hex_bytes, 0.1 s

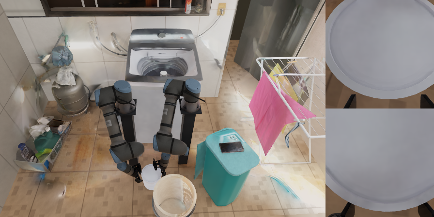R 13 1944 996, -12 99 -3, -21 0 98, 87. L -173 1946 954, 49 87 10, 22 -1 -98, 87. Camera 2107, 1 73 68, 100 -1 0

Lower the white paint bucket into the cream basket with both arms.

8037FE80680080080000080480280A800800800009
